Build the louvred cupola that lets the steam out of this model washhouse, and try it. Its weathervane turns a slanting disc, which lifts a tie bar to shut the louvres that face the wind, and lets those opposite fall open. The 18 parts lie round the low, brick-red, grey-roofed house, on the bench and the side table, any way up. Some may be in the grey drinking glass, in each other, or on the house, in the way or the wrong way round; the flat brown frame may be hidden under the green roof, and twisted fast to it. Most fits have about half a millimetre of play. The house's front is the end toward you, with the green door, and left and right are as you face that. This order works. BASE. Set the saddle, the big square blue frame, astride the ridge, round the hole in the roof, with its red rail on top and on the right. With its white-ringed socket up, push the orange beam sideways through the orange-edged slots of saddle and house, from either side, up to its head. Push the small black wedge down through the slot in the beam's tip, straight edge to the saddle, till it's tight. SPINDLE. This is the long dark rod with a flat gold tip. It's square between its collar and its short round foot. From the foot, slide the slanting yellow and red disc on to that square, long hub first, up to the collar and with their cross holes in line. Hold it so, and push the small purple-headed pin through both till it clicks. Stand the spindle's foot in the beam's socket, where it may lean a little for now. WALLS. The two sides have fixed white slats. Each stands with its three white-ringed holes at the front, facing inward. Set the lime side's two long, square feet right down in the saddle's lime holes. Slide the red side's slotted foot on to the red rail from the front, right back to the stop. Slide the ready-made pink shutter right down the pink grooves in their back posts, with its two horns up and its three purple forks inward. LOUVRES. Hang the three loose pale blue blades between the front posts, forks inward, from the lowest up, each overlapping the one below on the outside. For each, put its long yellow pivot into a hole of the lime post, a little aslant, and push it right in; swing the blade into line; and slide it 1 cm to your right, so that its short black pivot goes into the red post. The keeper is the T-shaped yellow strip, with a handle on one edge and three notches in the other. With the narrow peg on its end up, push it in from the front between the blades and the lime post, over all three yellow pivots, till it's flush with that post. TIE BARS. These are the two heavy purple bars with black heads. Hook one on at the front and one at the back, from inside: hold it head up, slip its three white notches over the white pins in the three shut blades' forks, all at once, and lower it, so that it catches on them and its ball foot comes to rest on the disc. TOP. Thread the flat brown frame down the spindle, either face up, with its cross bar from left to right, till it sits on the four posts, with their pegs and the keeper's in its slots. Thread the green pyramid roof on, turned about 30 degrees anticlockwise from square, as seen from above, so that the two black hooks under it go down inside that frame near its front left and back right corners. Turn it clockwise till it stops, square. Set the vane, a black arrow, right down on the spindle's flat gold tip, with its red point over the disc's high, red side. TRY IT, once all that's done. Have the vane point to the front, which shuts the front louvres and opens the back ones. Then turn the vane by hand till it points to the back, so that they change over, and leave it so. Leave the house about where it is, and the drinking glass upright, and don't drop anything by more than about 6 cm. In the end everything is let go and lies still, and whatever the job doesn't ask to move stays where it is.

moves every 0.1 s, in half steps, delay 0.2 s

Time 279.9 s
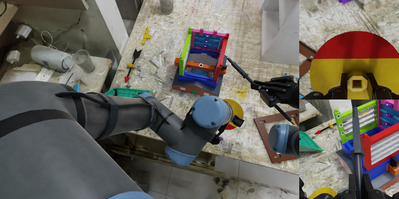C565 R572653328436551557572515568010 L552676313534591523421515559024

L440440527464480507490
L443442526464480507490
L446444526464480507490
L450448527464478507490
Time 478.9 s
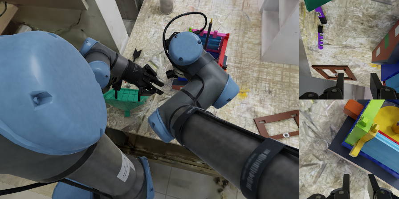C565 R519665350505594535595485526022 L497674337570570484509514599032

R502488484503472492500 L509520482503498512500
R502488484503472492505 L509520482503498512500
R502488484503470492505 L508522481504498511500
R502488484502472491500 L508520481504498511500
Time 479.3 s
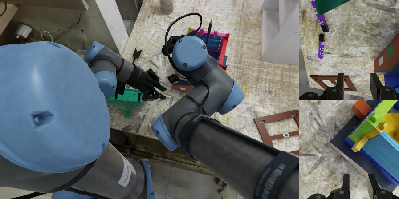C565 R520663347503593537588480542022 L498678334565575486507513599032

R501488483503472492500 L509520482504498511500
R502488484503472492500 L509520482503500512500
R502488484502472494500 L509520482501500511500
R502488484501472493500 L508520481501498511500
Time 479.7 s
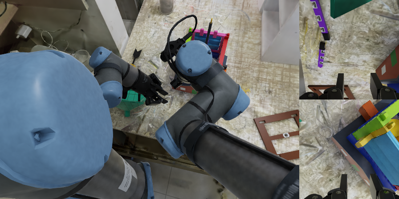C565 R520661344501592539578475558027 L500682331559580488505511599032

R502488484502470491500 L509522479503498512500
R502490484503472492500 L509522479503498512500
R502490484503472492500 L509522482503500512500
R504488483503470492500 L509522482503498512500
